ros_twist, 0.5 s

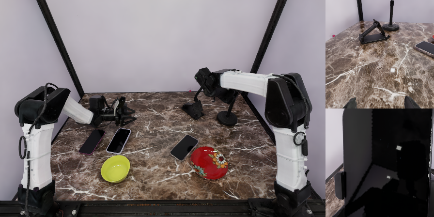R 466 -334 187, 52 -73 -44, -84 -53 -12, 69. L 426 158 79, 21 -96 -18, -98 -21 2, 56. Camera -179 -7 635, 76 1 -65, 0 -100 -2

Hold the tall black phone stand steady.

right_twist: {linear: {x: 0.000, y: 0.002, z: 0.084}, angular: {x: 0.01, y: 0.00, z: 0.00}}
right_gripper: {position: 0.028}
left_twist: {linear: {x: 0.000, y: 0.000, z: 0.000}, angular: {x: 0.00, y: 0.00, z: 0.00}}
left_gripper: {position: 0.055}
